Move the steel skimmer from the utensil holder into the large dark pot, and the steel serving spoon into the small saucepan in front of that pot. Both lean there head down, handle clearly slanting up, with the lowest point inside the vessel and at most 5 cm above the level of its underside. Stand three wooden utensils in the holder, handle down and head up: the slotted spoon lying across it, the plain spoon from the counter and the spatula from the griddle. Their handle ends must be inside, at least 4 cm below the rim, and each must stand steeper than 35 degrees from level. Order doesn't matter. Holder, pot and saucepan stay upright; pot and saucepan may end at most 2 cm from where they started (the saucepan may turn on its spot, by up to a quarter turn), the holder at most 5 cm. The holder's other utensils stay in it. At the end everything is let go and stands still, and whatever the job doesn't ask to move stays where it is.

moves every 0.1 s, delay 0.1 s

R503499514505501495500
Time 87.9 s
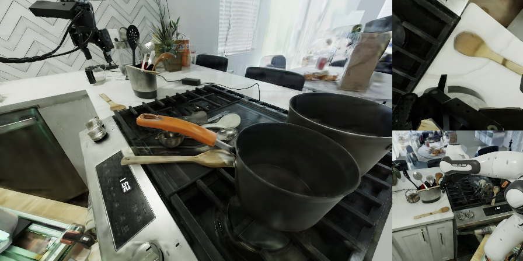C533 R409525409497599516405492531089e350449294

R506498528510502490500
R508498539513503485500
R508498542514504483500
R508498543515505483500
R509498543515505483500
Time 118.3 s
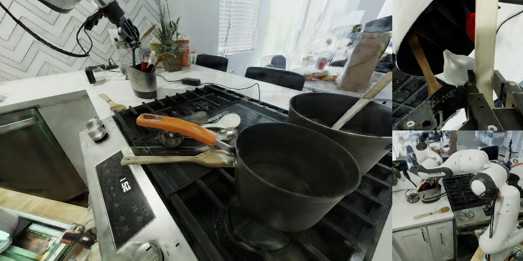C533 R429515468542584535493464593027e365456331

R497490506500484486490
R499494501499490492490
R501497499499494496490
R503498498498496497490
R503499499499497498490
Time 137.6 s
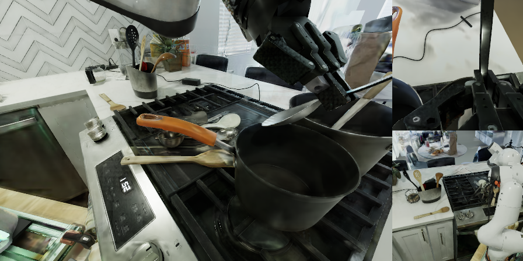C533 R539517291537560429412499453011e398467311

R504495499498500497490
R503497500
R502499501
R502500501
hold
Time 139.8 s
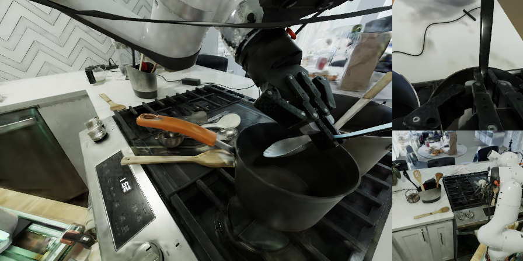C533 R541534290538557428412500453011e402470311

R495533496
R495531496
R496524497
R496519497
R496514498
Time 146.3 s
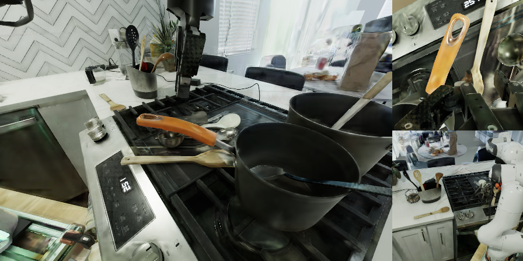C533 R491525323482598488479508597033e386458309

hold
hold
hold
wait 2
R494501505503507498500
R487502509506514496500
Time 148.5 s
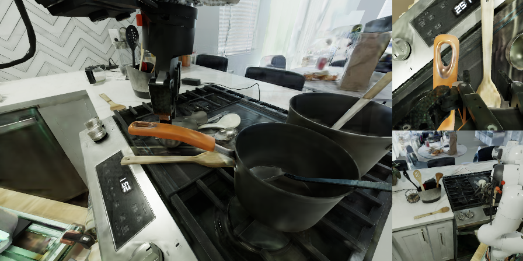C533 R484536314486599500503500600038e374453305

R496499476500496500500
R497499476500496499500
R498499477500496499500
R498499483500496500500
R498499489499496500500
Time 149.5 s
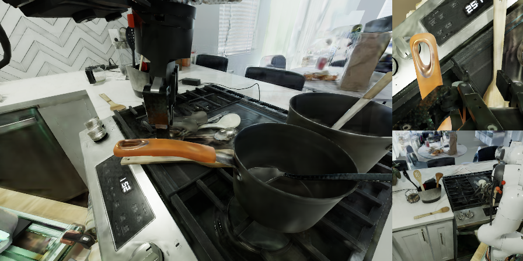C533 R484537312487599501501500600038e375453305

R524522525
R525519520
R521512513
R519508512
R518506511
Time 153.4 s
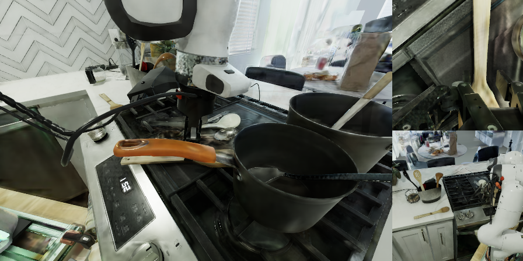C533 R492565324484599499500501600038e389460308

R501516500
R502511500
R502508500
R503507500
R503506500
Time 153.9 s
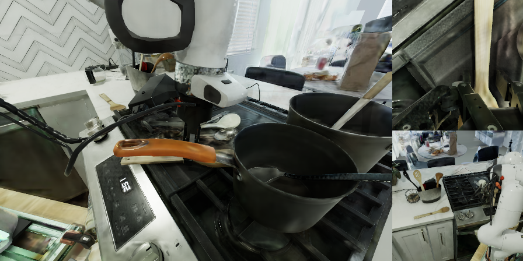C533 R491568324484599500500501600038e390460308

R503506500
R503506500
R502506500
R500504500
R500502500500499499463
R500500500500499500463
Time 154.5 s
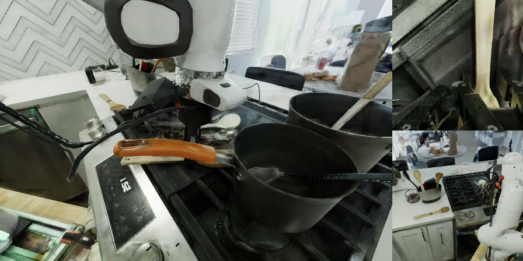C533 R492569324486599500500500600036e390460308

R499500500500499500465
R498501499500500500474
R498501498500500500477
R498501498500500500477
R498501498500500500477
R498501498
R498501498
R498501498
R498501498
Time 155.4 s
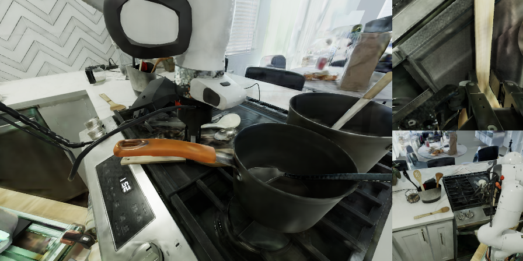C533 R492569324487599500500500600023e389460308

R497488502
R495474505
R492461511
R488450517
R486441521
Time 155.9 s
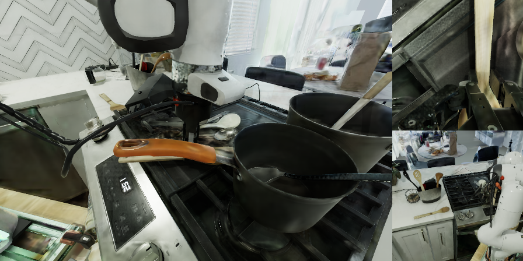C533 R491564325487599500500500600023e386459308

R486437524
R487434524
R489434524
R490433523
R490433524
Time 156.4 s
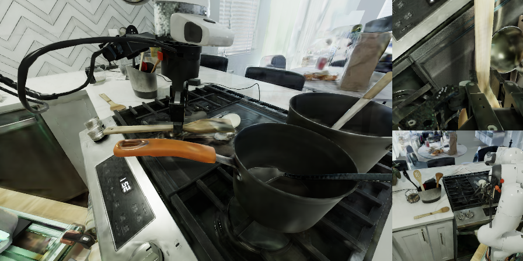C533 R486544330488599499499501600023e378455308

R493450519
R496467515
R499482512
R500489510502501503490
R500490510502501503490
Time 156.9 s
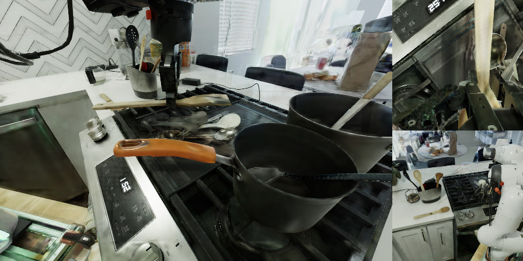C533 R484534333488599498499501600023e375454309

R502491510
R504493508
R504497505
R503500502
hold
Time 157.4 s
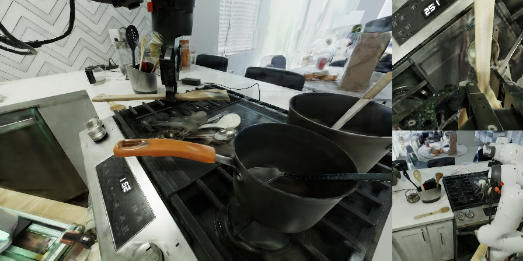C533 R484531335486599500500500600023e376454309

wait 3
R499499499
R499499499
R498499499
R498499499
R498499499
R498499499
R501499502499500498490e497499501
R506498510497499495490e496499503
R515497523494497489490e495499507
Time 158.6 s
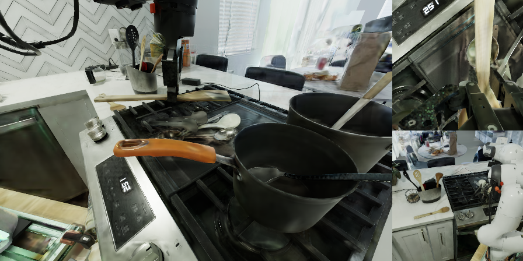C533 R484532336486599500500500600023e377454310

R526494539492496482490e494499511
R535490557490493475490e492499515
R537484577491491469490e490499518
R534476598493488464490e488499519
R524469618498485461490e485498519
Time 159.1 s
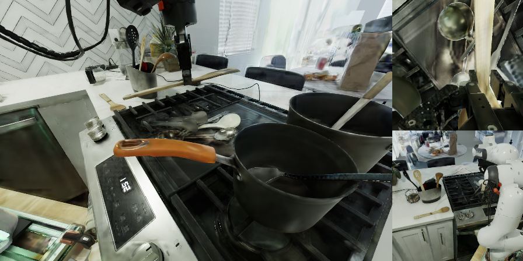C533 R495526360516598492493509599023e375454315

R509461637503481460490e483498519
R500472597503485472490e486498512
R484467605506482473490e484498510
R470461617510479472490e483497509
R447453641515473470490e480497511
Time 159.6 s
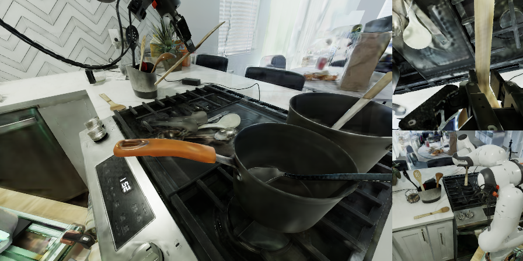C533 R495512407554584507476508597023e370455322

R450468606512479479490e484497507
R433469604513477482490e483497505
R423467598515475483490e484497503
R409465601516473483490e483497503
R427479570511480489490e487497501
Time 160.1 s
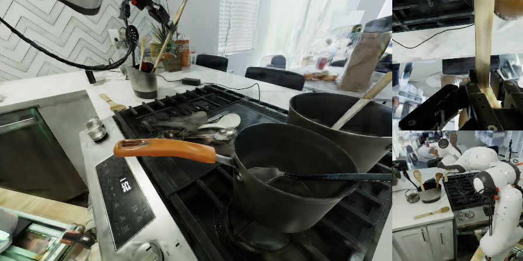C533 R468497453566563541449498586023e365454326

R429483557510481492490e488498500
R439486544508483493490e491498499
R450490533507485494490e492498498
R466496519504490496490e494498497
R481500507502494497490
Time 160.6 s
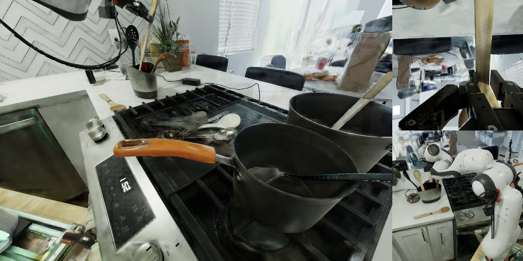C533 R446491471560554559434492575023e362454327

R491502500501496497490
R494502499500496497490
R493503499500496497490
R492503499500496498490
R492503499499497498490
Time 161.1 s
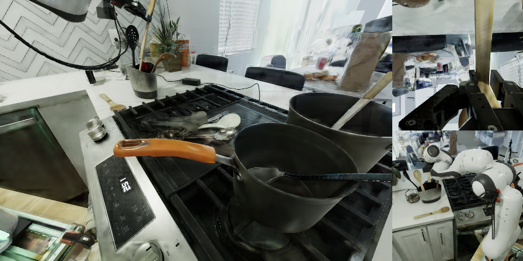C533 R445491472560553560432493573023e362454327

R494502499
R497500499
hold
hold
hold
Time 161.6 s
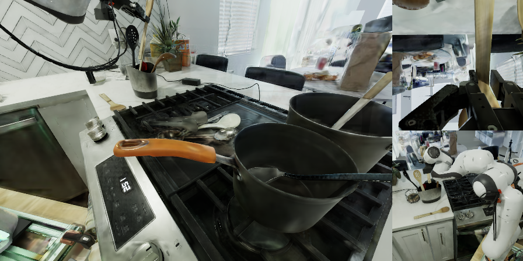C533 R444491471559552561431494572023e361454326

hold
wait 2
R497515499
R494530496
R493536495500501501490
R492542494
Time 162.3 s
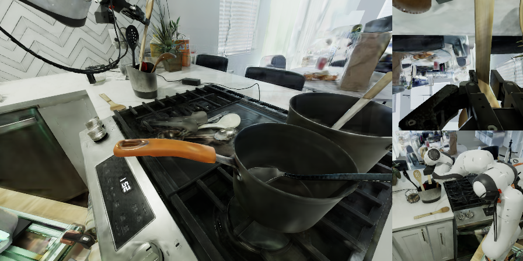C533 R443497470560552561431496572023e361454326

R491543494500502501490
R491538495
R492537496
R492537496501502502490
R493539496501502502490
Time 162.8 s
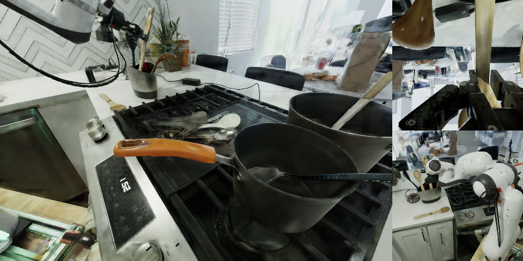C533 R439512467561553559431497573023e361454326

R493541497501502502490
R494536498
R495532499
R497524501
R498519502
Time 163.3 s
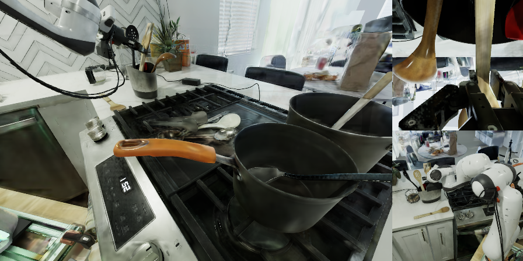C533 R436525464561554558432497573023e362454328

R499514503
R499511503
R500507504
R501504504
R501502505
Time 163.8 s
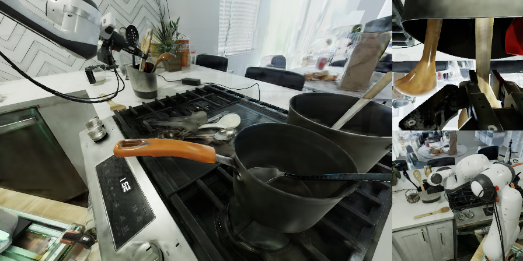C533 R436529464561554558432497574023e362455328

R502501505
R502501505501501501514
R502501505501501500509
R502500505501501500509
R502499504
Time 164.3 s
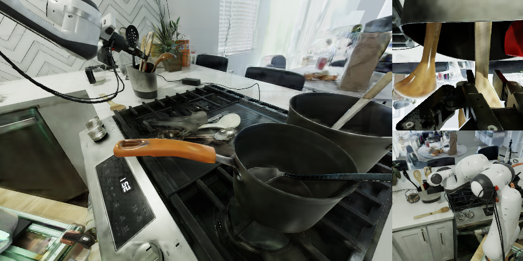C533 R435529464561554558433496574032e362455329

R502499504
R502499502
hold
hold
hold
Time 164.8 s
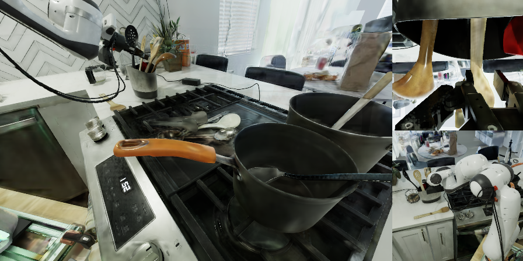C533 R436529465561553559433495574032e362455329

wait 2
R492491492
R485482484
R477478477500502502500
R471478469499505504500
R466488464498509508500
R463498461497513512500
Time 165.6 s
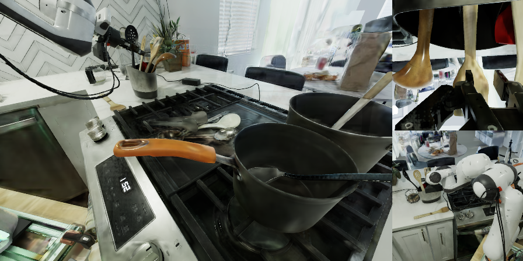C533 R431523463562554558436491577032e359453324

R462508461497515515500
R462514461497517517500
R464517462497518518500
R466518464497518518500
R468517466497518518500
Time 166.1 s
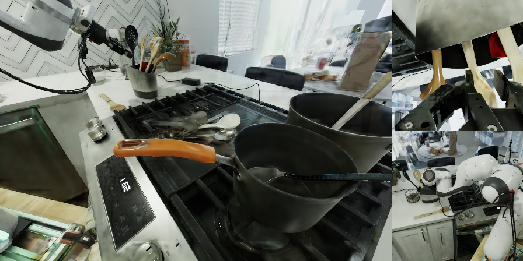C533 R419526454560567543458480589032e354451317

R470517468498518519500
R473517471499519519500
R474518473499519520500
R476518475499519520500
R477518478500520520500
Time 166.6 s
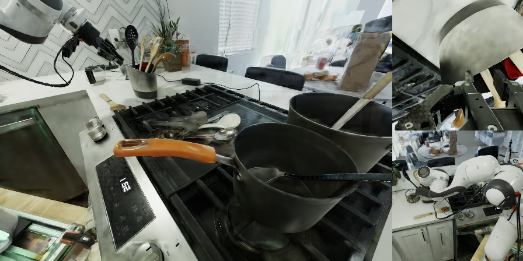C533 R411533446552580529486474596032e352450315

R479516481500520519500
R480515483500520519500
R481516485500520520500
R481516487500520520500
R481517489500520520505
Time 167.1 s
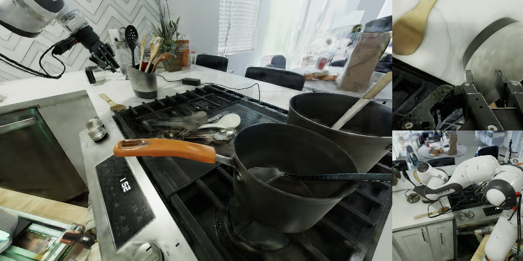C533 R405539440538591519516474595032e352450315

R482518491500520521505
R483519491500520521505
R484519491500520521500
R485517491499519520500
R486514492499517518500
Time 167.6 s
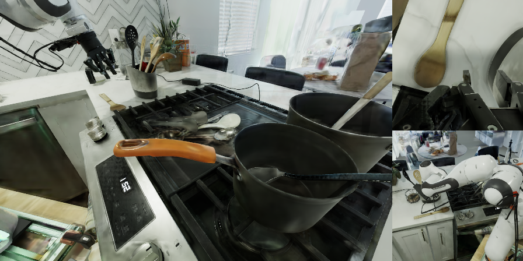C533 R399545436520597512545480587038e353450317

R487511494500514515500
R490507496500510511500
R491506496500508510500
R491506495500508510500
R491507495500509511500
